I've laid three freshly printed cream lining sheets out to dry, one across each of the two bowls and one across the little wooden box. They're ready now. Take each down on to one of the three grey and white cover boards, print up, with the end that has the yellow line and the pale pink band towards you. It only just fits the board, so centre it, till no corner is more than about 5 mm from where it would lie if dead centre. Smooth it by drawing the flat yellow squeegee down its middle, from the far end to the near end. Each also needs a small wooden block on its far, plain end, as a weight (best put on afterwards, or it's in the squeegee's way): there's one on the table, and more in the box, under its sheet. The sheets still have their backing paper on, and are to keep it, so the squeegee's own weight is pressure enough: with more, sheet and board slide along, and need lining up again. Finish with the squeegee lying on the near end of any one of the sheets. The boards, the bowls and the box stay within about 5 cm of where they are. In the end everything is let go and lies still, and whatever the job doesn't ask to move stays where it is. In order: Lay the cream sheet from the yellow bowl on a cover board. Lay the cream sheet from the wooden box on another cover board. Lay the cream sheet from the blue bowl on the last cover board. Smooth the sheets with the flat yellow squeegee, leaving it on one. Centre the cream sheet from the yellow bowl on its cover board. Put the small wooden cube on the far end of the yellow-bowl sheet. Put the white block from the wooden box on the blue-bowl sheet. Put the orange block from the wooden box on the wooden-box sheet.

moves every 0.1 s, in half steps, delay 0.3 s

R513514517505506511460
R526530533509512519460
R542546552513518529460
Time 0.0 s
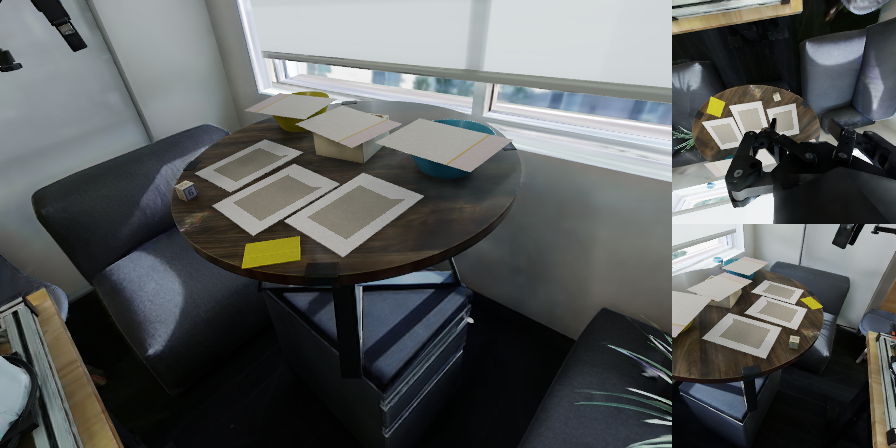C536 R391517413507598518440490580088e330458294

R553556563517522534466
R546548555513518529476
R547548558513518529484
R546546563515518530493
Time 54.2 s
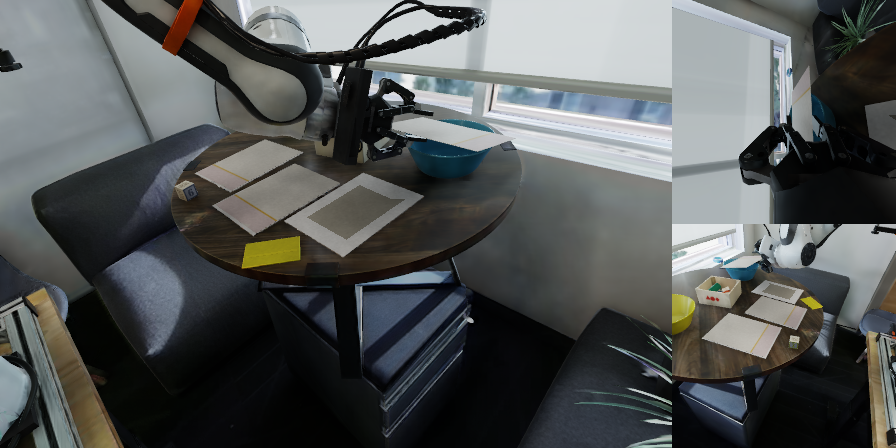C536 R532563409593530523475594476041e398472352

hold
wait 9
R498498499500500500460
R498498499500500500460
R498498499500500500462
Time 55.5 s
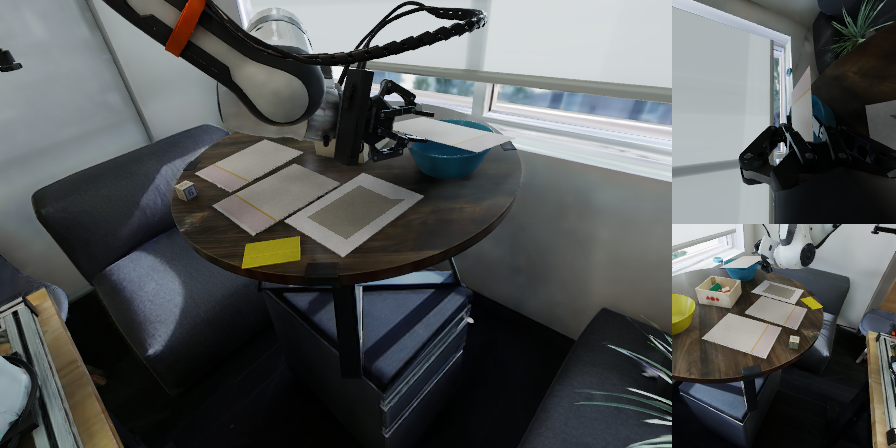C536 R532563409593530523476594476041e398473352

R498498499500500500471
R497498500500500500480
R497498500500500500489
hold
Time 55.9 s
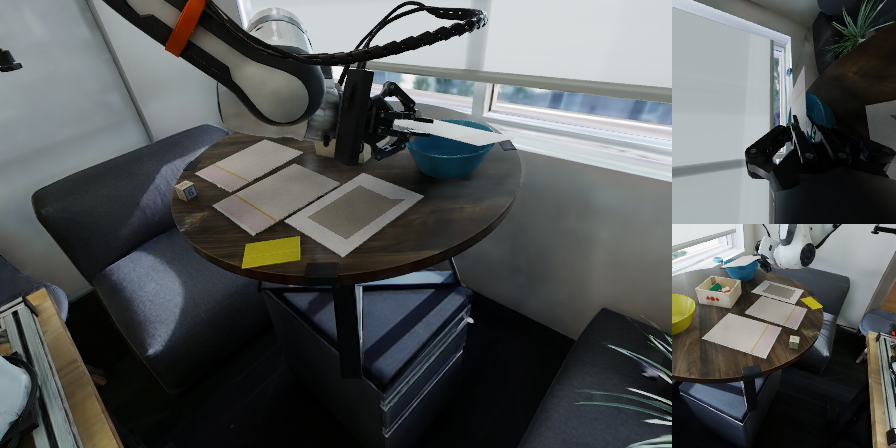C536 R532563409593530523476594476015e398473352

hold
hold
hold
hold
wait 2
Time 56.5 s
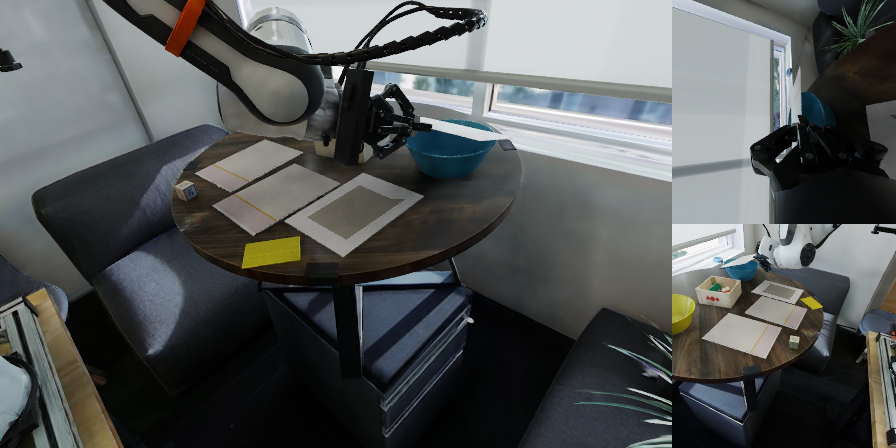C536 R532563410593530523476594476002e398473352

R476472493500504500498
R454442489500508500498
R433440487499522502498
R418450483499536502498
R416472479497546500498
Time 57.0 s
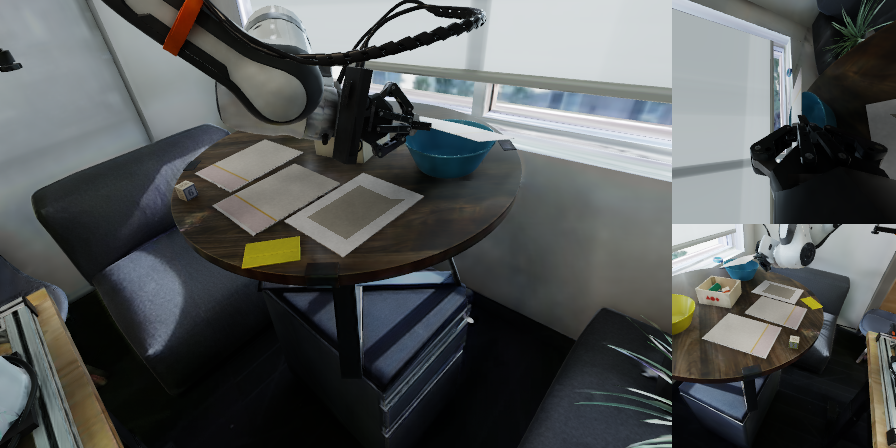C536 R531562410593530522475594477002e397472352

R420492475494552498498
R426504469493554500498
R431506465492554501498
R437504467492554501498
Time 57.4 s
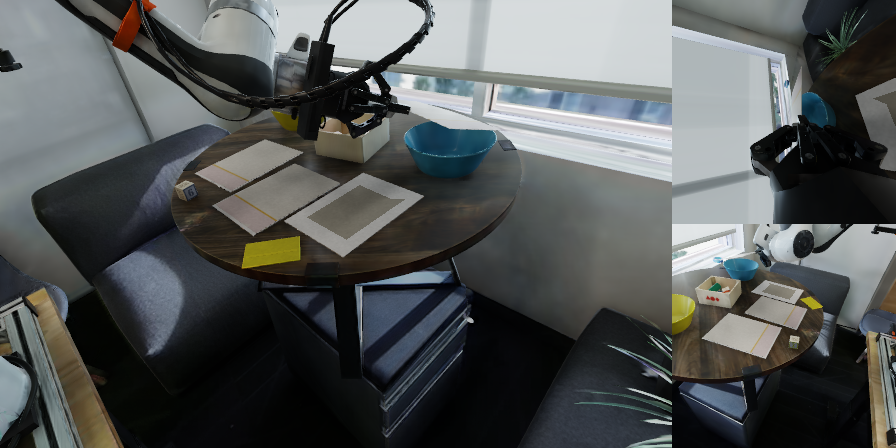C536 R521554410595532506469594483002e389466350

R442500471493554500498
R447500474493554500498
R451502479493556500498
R460504486493556500498
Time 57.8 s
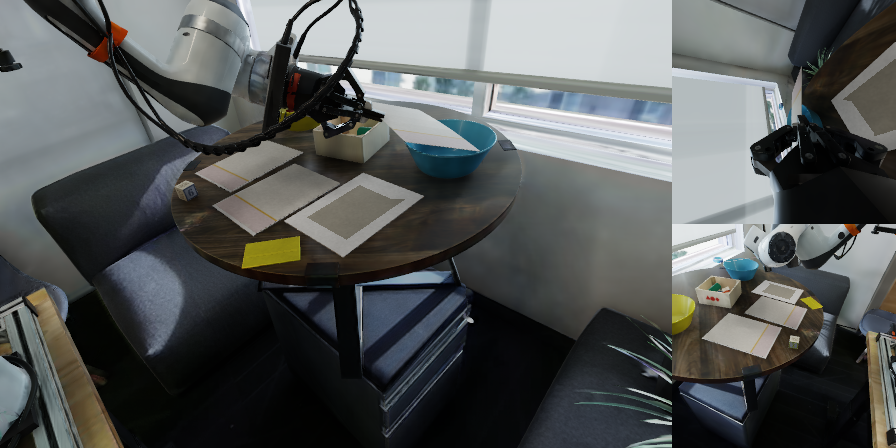C536 R511556406592534479464593492002e384465353

R467508494494556498498
R472512497494556498498
R473514500494556498498
R474514501494556498498
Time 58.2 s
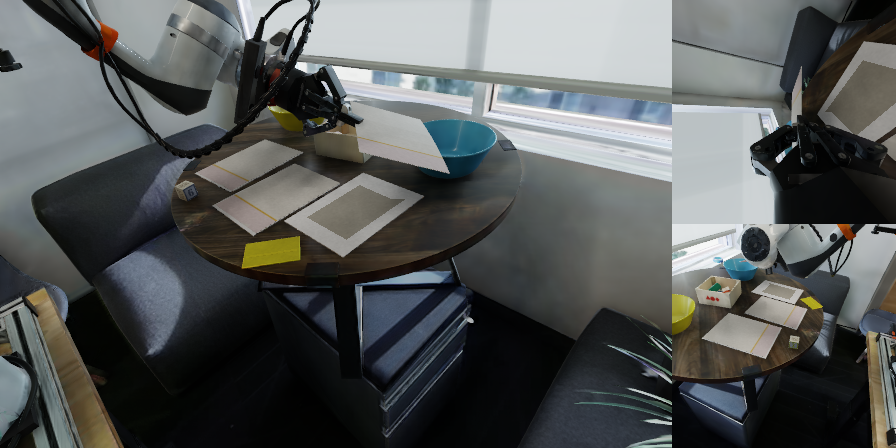C536 R500555401579536451461592504002e382467357

R474516501493556500498
R475516504493556500498
R475518504494558501498
R474526506494558501498
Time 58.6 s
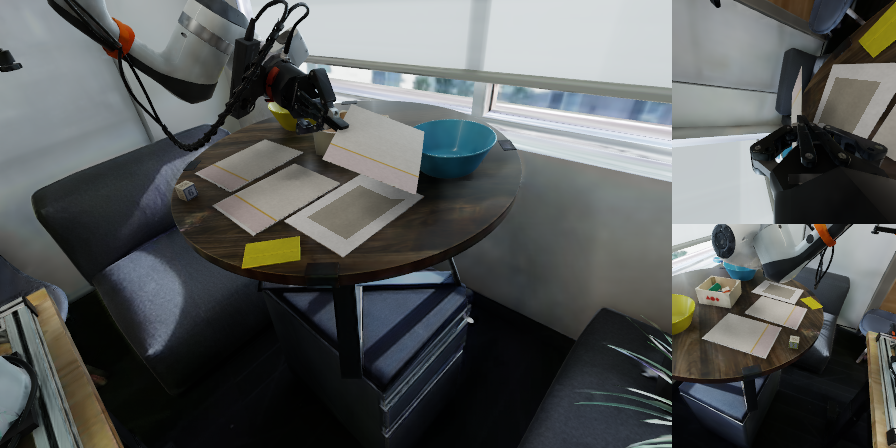C536 R494556399564537433462591514002e383472364

R475534507494558501498
R487550508496548499498
R497562510496538499498
R503564510494530498498
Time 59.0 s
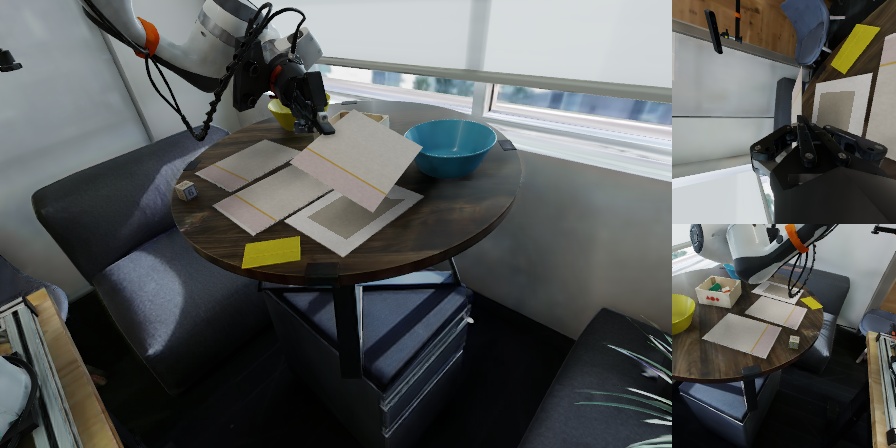C536 R488558398543538418466591524002e387482372

R504554508495524497498
R504546508495516497498
R504538508496512495498
R504532505496510495498
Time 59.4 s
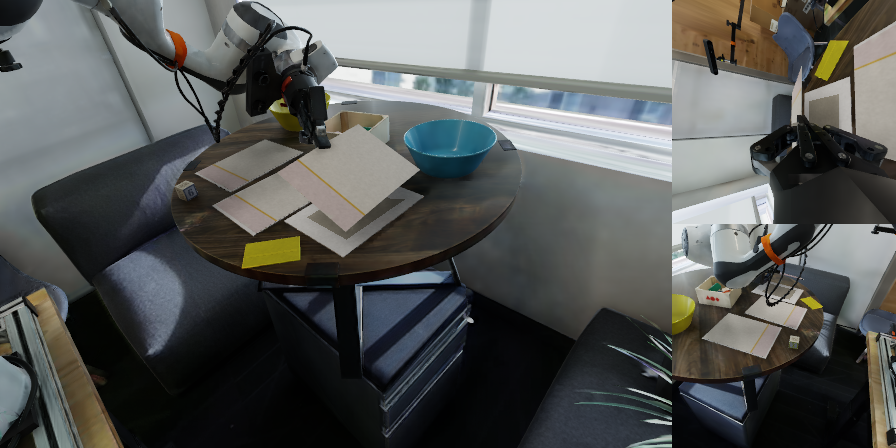C536 R486564399528538412468590529002e392493378

R503528502498508496498
R504528501498508496498
R503528500498508496498
R504530501498508496498
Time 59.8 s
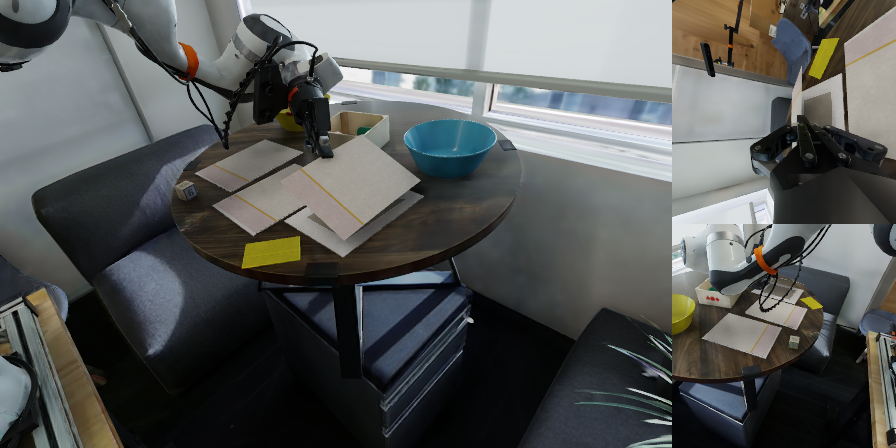C536 R486570400525537411469591529002e394500381

R503526500498508496498
R501520498499508494498
R502516497499508494498
R501512496499508494498
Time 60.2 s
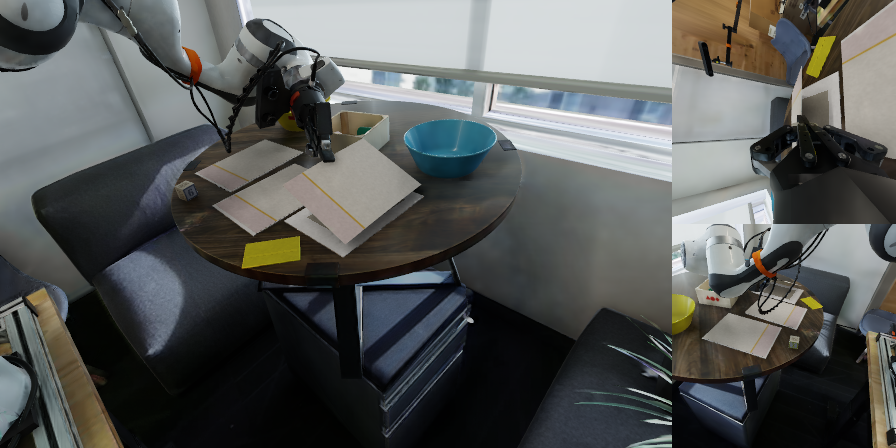C536 R486572400525537411469591529002e395502381

R501512496499508494498
R501512496498508496498
R500512497498506496498
R500510500
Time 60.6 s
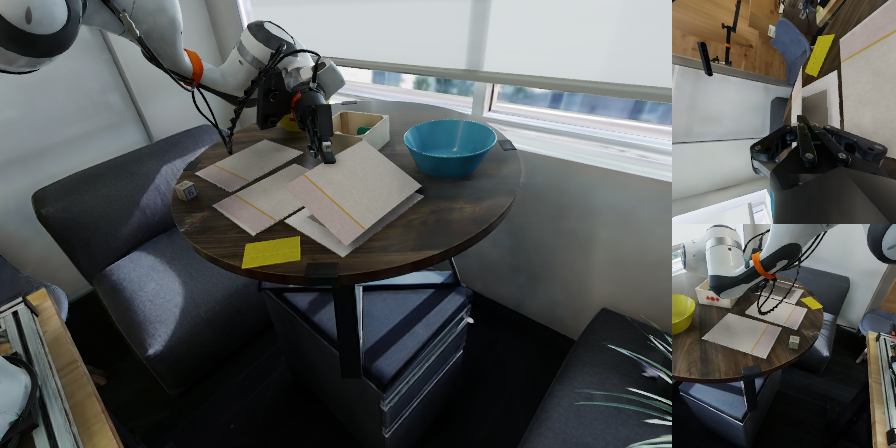C536 R487572401525537411469591529002e395503381

R500506500
hold
R499496502
R500494500
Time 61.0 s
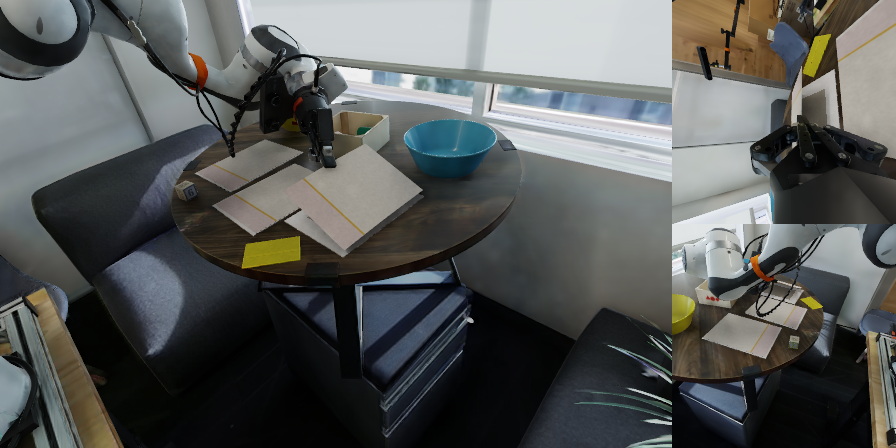C536 R487574400523536410472591529002e396505382

R500494500
R501496498
R501496498
R501496498
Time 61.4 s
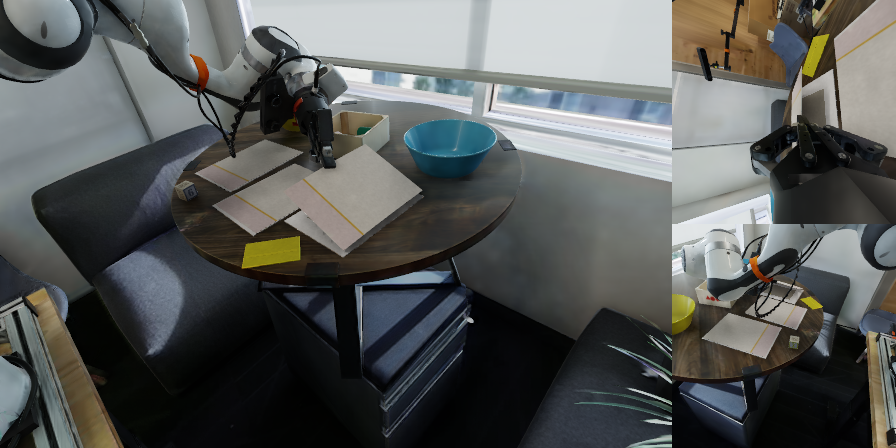C536 R486574400522536410472591530002e396506382

R501496498
R501496498
hold
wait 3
R498506499
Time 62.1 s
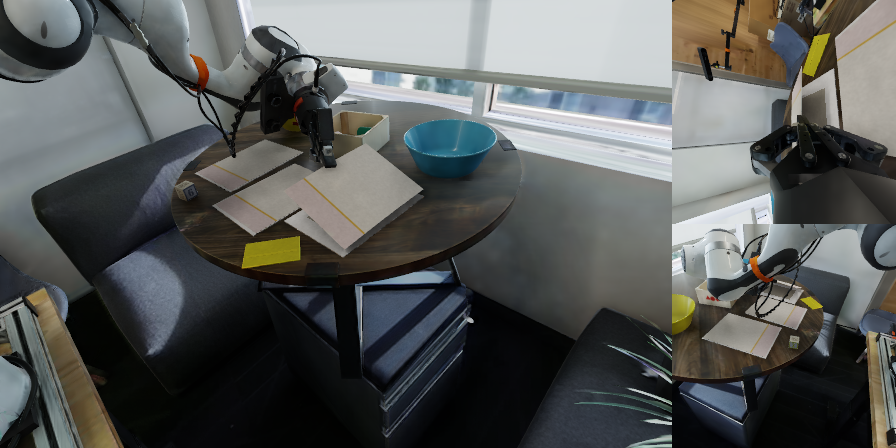C536 R487574400523536409472592529002e396506382

R497510498498498503498
R497510498
R498516499
R498520499497498505498
R500518500
R503514500
R503512500
R504508501
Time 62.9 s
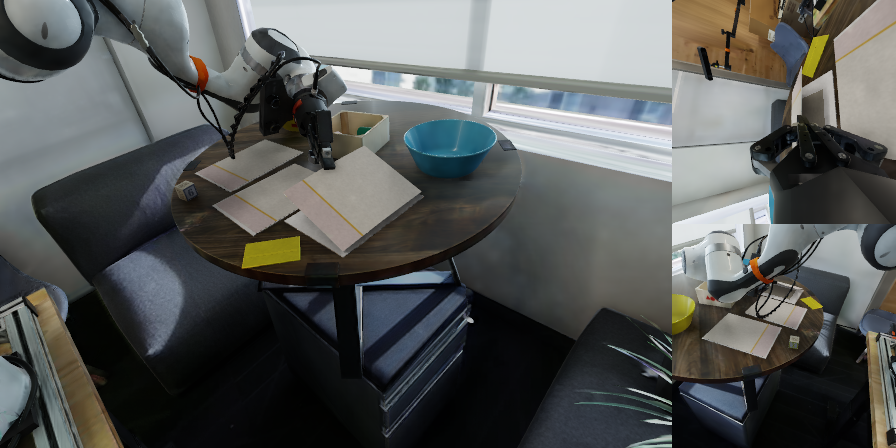C536 R486575400523535409471591528002e396506382

R504506501
R504506501
R504506501
R504506501
R504502501
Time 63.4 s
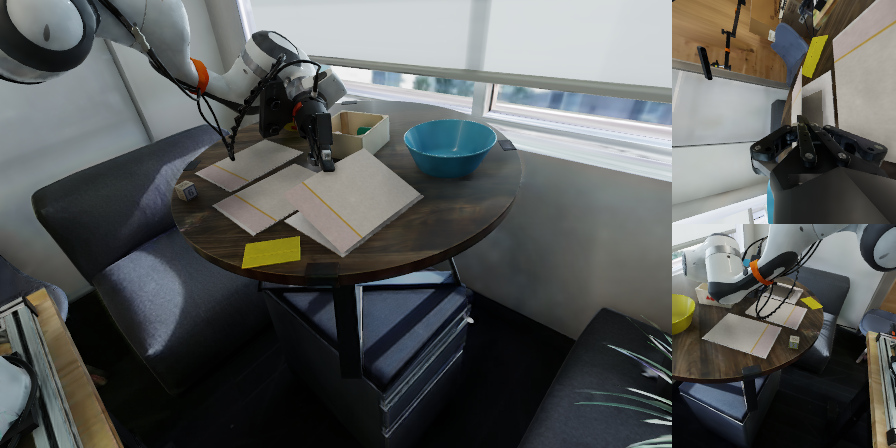C536 R486576400523535409471591528002e396507382

R506500502
R505498503
R505498503
hold
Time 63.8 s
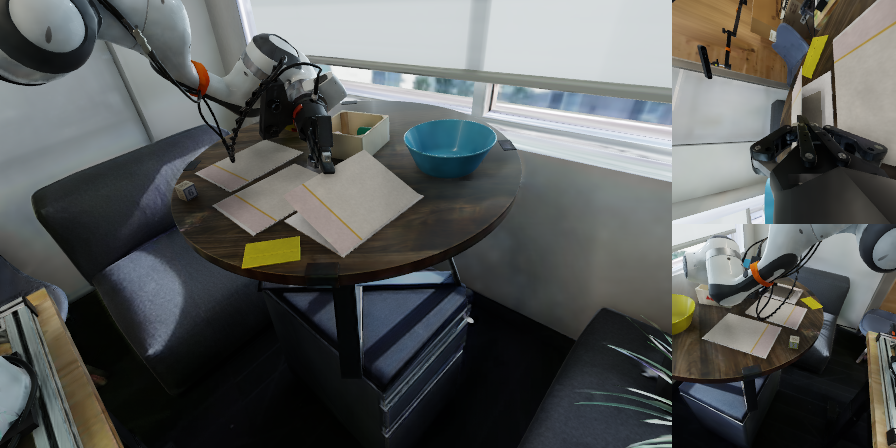C536 R486577400523535409469591527002e397507382

hold
hold
hold
hold
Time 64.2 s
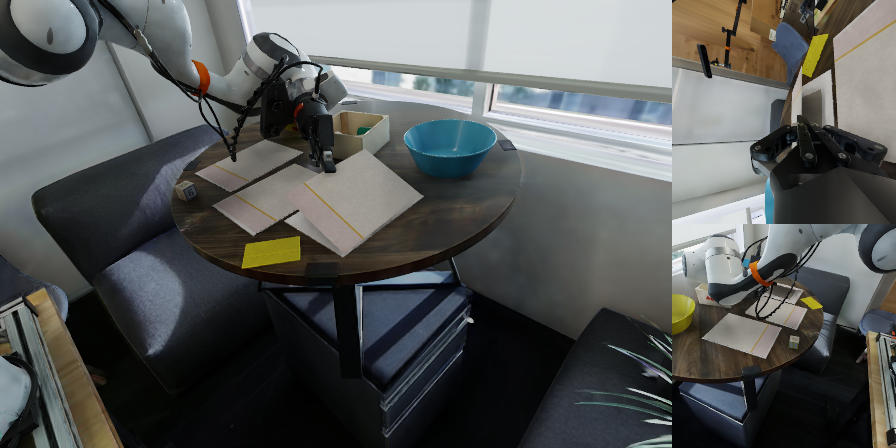C536 R486577400523535409469591527002e397507382

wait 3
R498500499500500500540
R498500499500500500540
R498500499500500500540
R497500500500500500540
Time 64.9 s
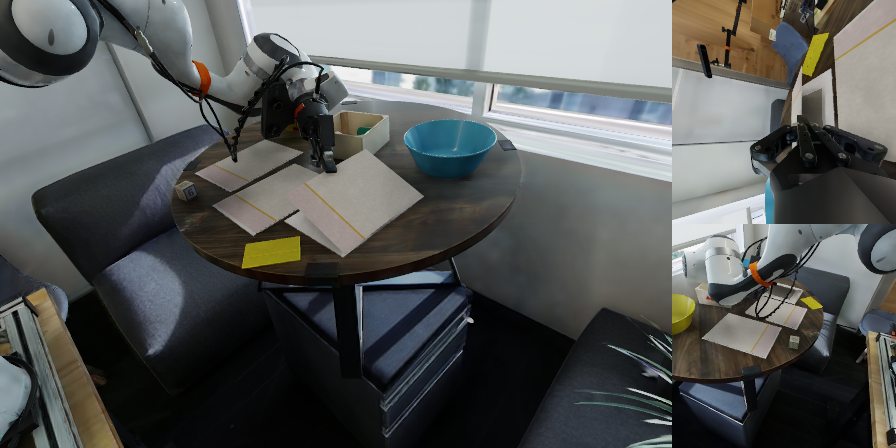C536 R487577400523535409470591527005e397508382

R497500500500500500540
R497500500500500500540
R497500500500500500540
R498500499500500500532
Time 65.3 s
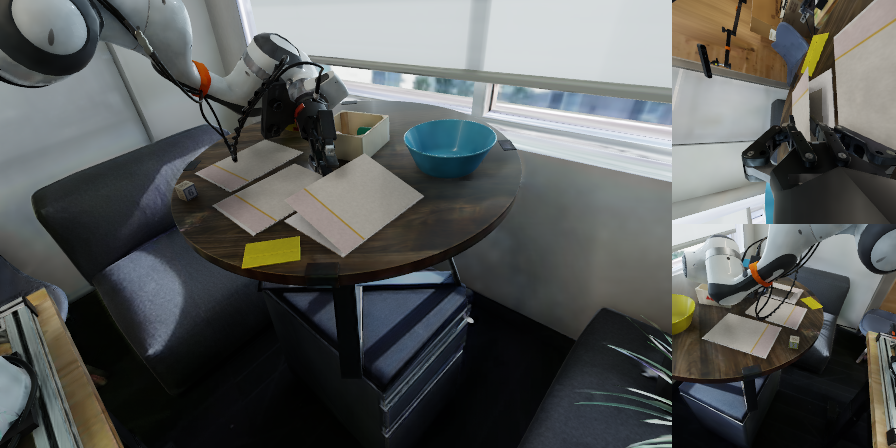C536 R487577400523535409470591527040e397508382

R498500499500500500524
R498500499500500500515
R498500499500500500507
hold
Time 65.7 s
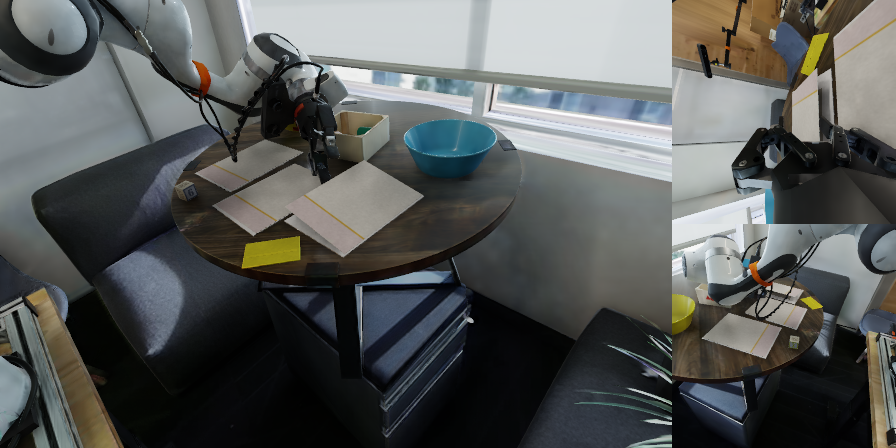C536 R487577400523535409470591527070e397508383

hold
hold
hold
hold
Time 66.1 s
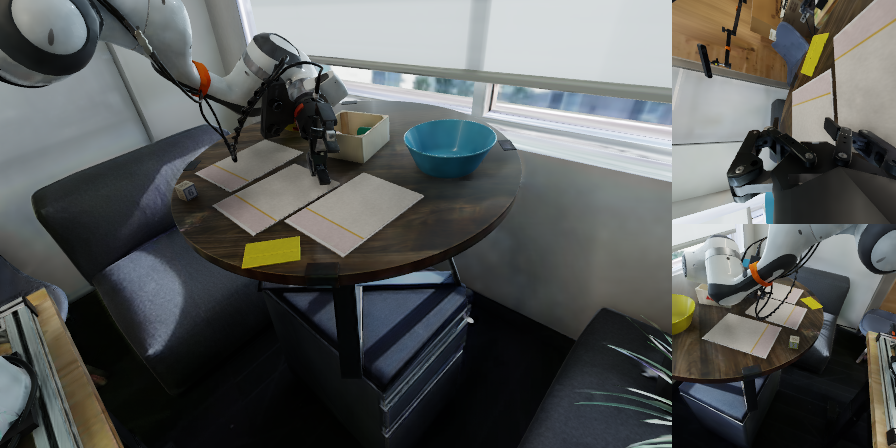C536 R486577401523535409470591527081e396508383

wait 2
R485498511
R471494526
R469458527
R468424524504502498500
R470418501519500491500
R468426479533496484500
R463456456546494481500
R453484439551492477500
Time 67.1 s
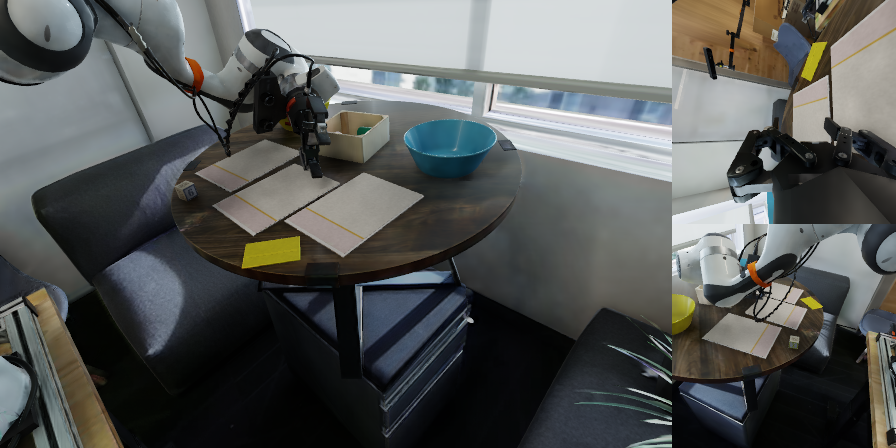C536 R483572404525534409470592526081e394505383

R441506431554492477500
R430520425554492477500
R427526423555490475500
R431524428553488474500
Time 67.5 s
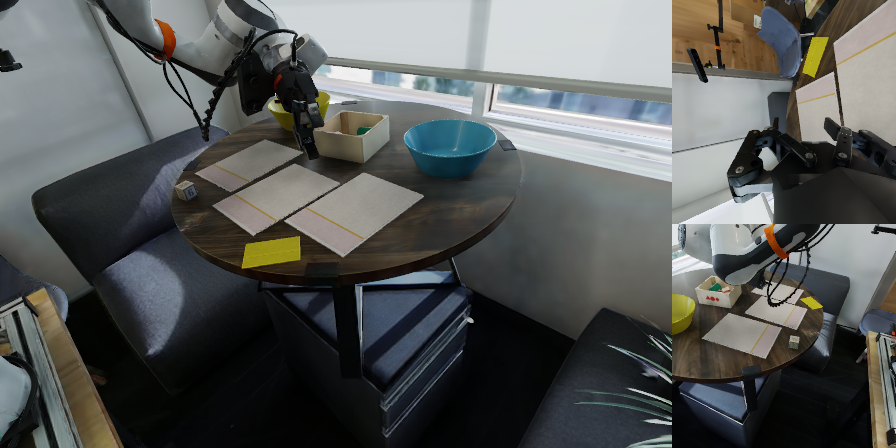C536 R482564401532550419480587545081e388484372

R435516433554486472500
R439510437555486471500
R443508439557488472500
R444506440557488472500
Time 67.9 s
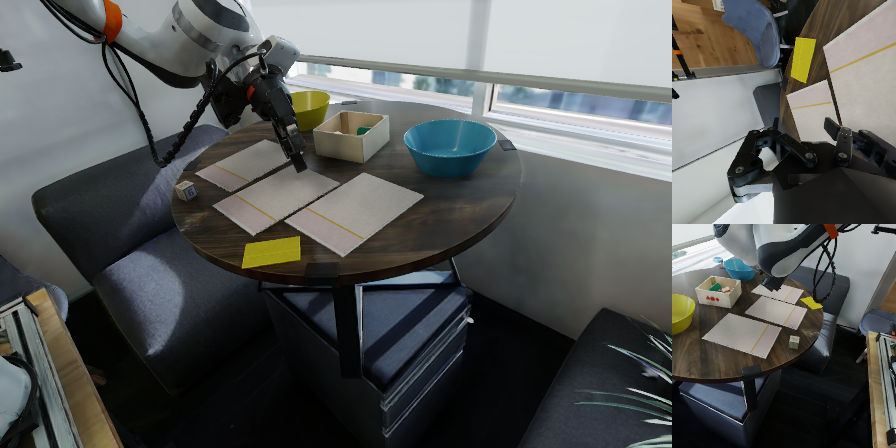C536 R474569391542563434487576564081e380466356

R446506444557488475500
R447504447557488475500
R448502448557488475500
R450500449559488473500
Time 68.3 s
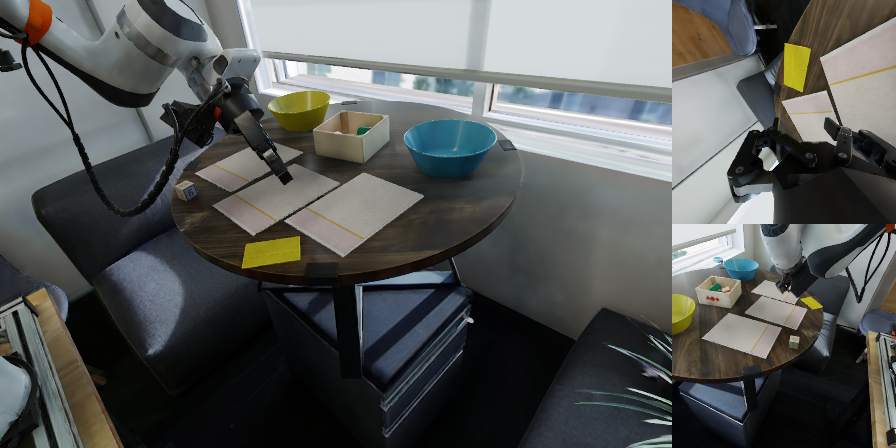C536 R469572383554570453492559580081e373456338

R449498451559490473500
R451498452557490475500
R451496452557490475500
R454496455556490476500
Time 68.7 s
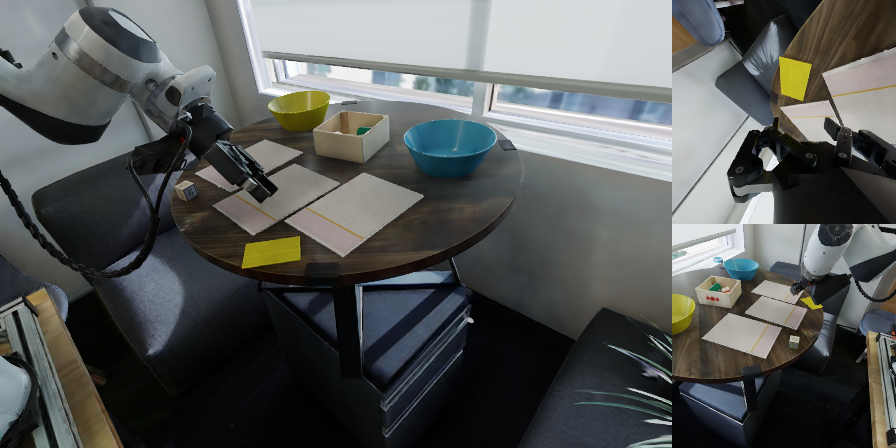C536 R463575375566571475493538592081e366452321

R460506459550492479500
R469514468542494483500
R478516479535496486500
R488510489525498489500
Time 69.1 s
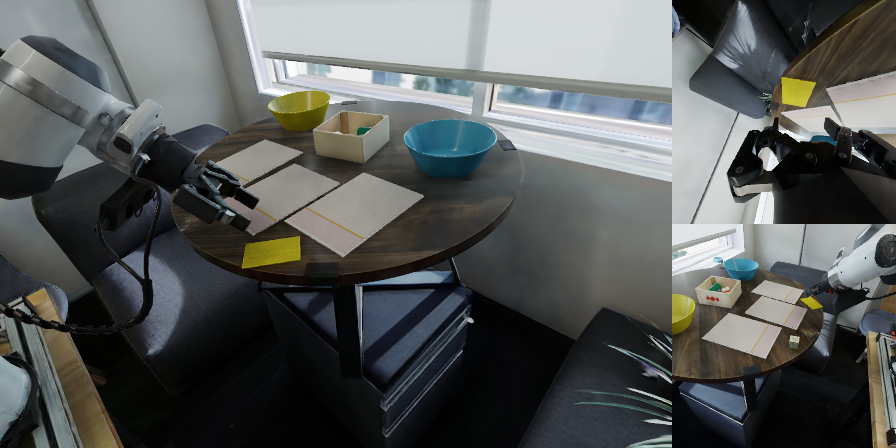C536 R457578367575566497491515598081e360451309

R497508498517500493500
R505506503512500494500
R511506505506500495500
R514508505505500493500
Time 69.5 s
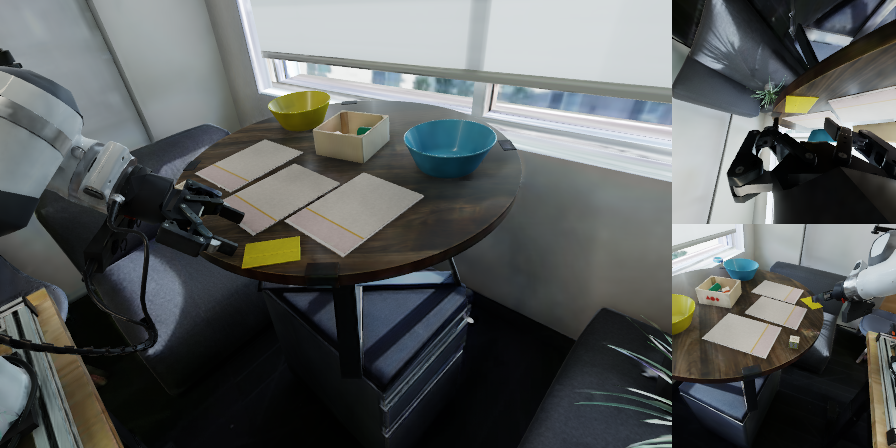C536 R453582363578562506489504599081e359452305

R515512506502502494500
R517514504
R517514504
R518508506
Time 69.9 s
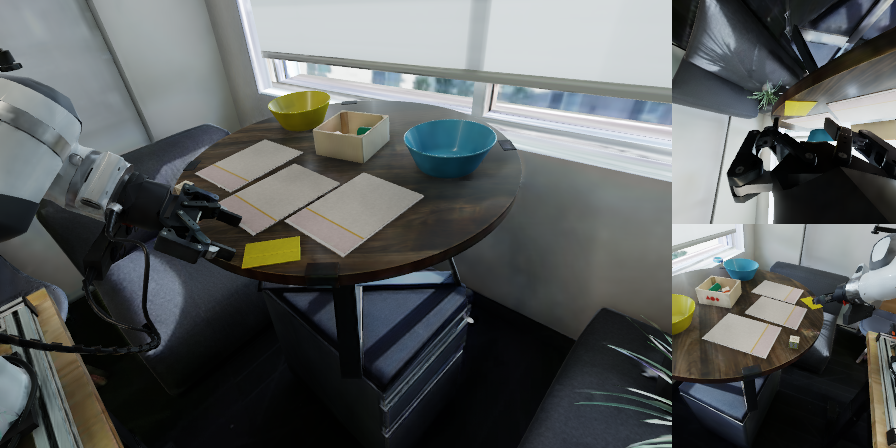C536 R452583363578562508489501599081e360451305

R520502507
R520498507
R521494508503500495500
R521492508503500495500
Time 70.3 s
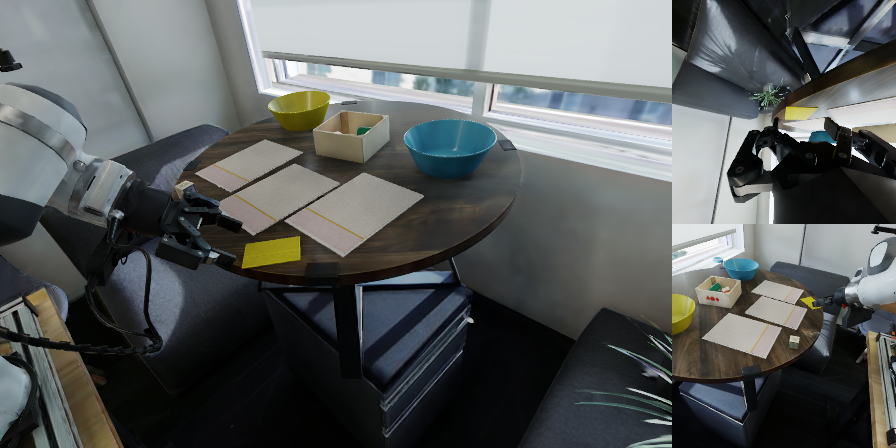C536 R451586363578562507490501599081e362451308

R519494508
R514496505
R508500503
hold
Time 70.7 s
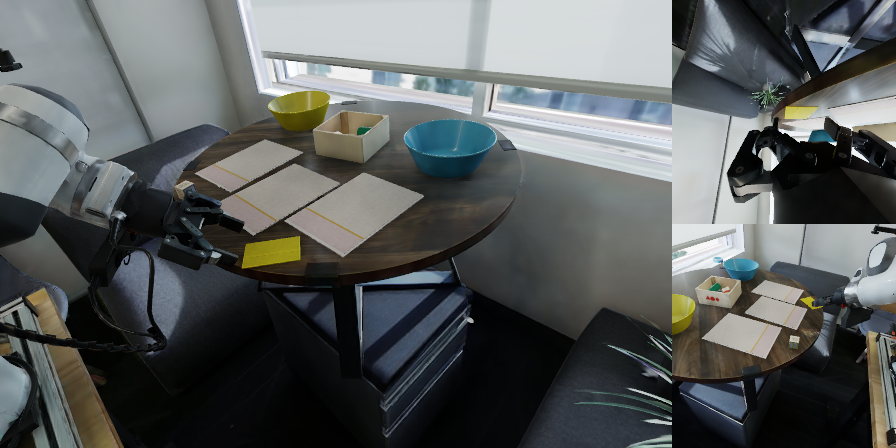C536 R452586363579561508490500599081e362451309

hold
hold
hold
hold
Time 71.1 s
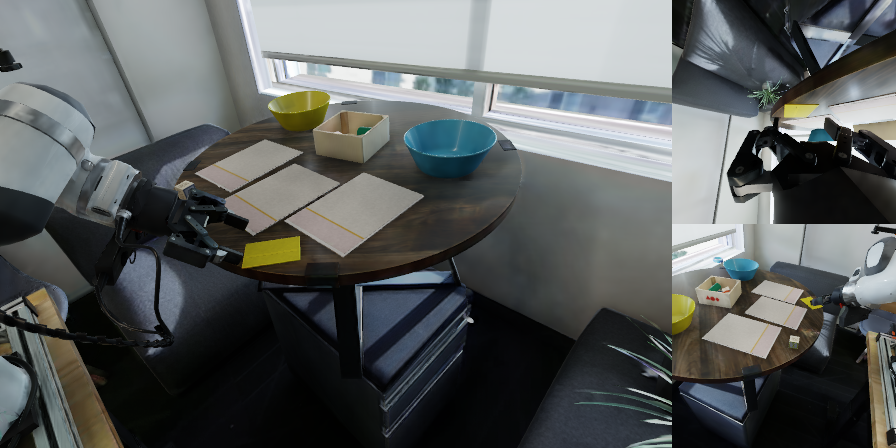C536 R454586364579560508490500600081e363451310

R500506500
R500514500
R500520500
R500524500
R503522500
R504520501
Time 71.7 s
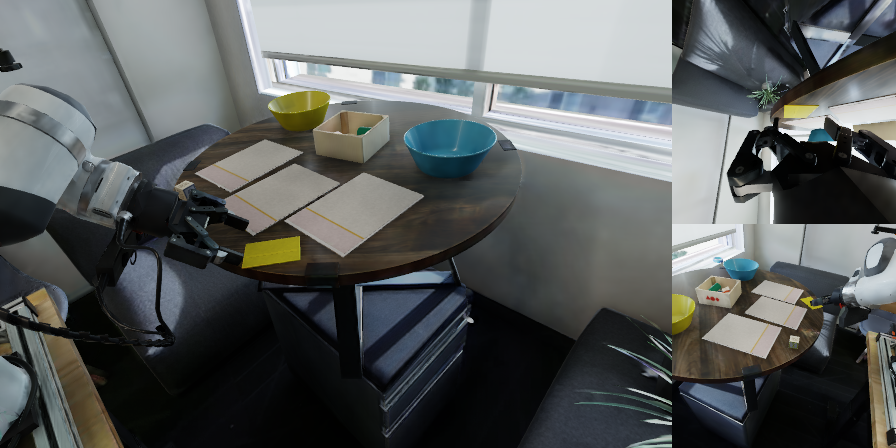C536 R454586364580560508490500599081e364451311

R504520501
R504518501
R503514500
R503510500
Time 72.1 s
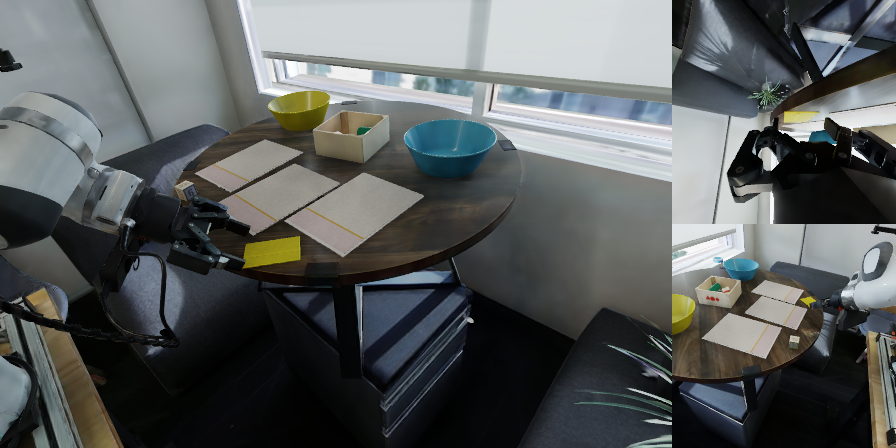C536 R454589364580560508490500599081e366451315

R503506500
hold
hold
hold
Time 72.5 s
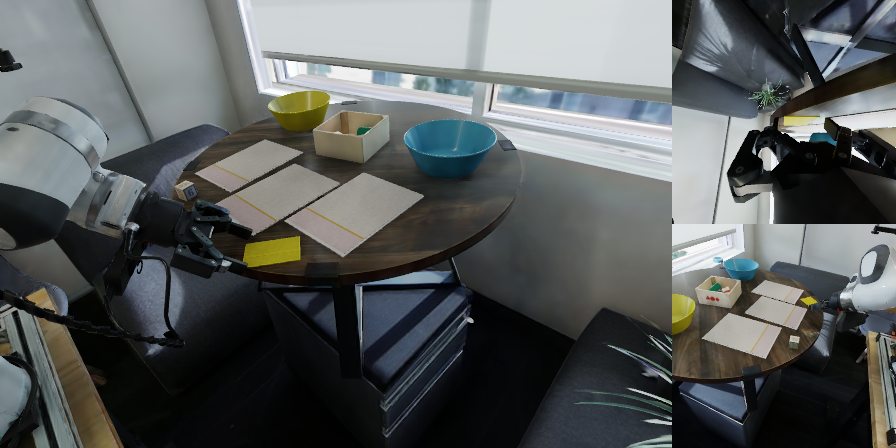C536 R454591364580560508490500599081e367451317

hold
R498500499499498502460
R498500499499498502460
R498500499499500502460
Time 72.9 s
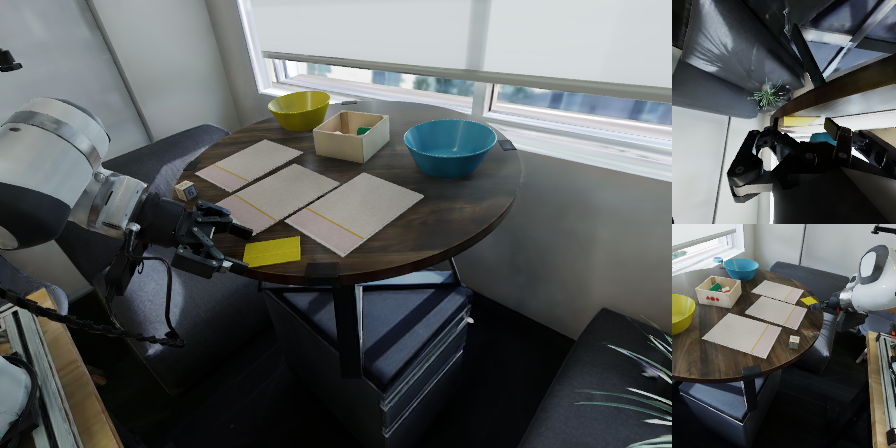C536 R454591364579560508490500599081e368452317

R498500499499500502460
R497502498499500502460
R497502498499500502460
R497502498499500502460
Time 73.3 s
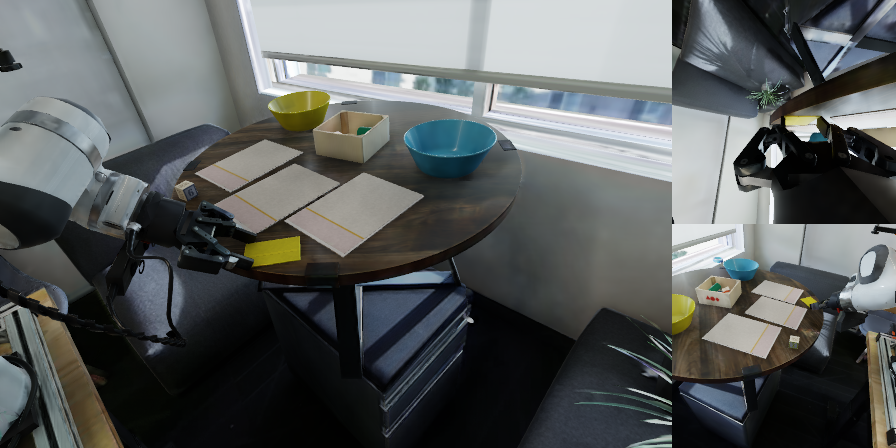C536 R455591364580560508490500599059e368452317

R497502498
R497502498
R497502498
R497502498
R497474498
R497446498
R514422508501510506490
R534400517503518510490
